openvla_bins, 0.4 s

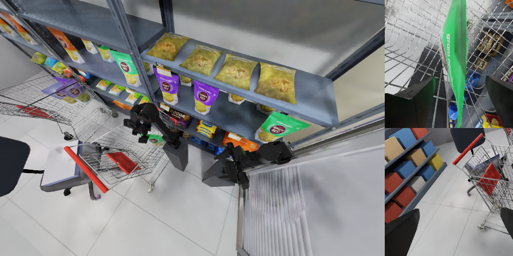R 112 167 486, -93 31 19, -6 -65 76, 85. L -361 52 958, 6 36 93, 9 -93 35, 53. Camera 815, 3 -46 -89

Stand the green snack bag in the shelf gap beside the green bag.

128 128 128 128 128 128 255 130 133 140 128 128 128 157
